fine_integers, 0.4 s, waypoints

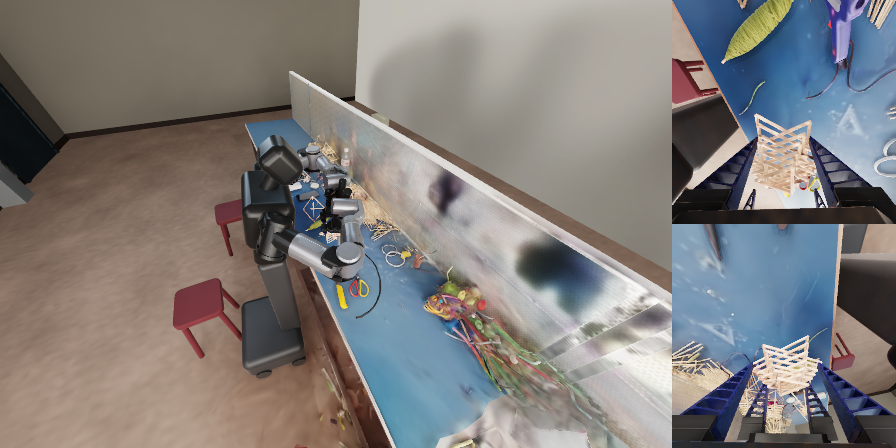R 276 -52 156, -6 33 -94, -98 16 12, 95. L 286 35 132, -11 2 -99, 98 -14 -12, 75. Camera 28 -843 993, 22 70 -68, 95 -31 0
27612,-5221,15598,-18885,22611,4390,9469,28551,3528,13245,-23065,-19972,1151,7483

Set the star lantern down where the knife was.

27381,-4358,13296,-18865,22636,4446,9578,28566,3532,13245,-23048,-19991,1166,7023
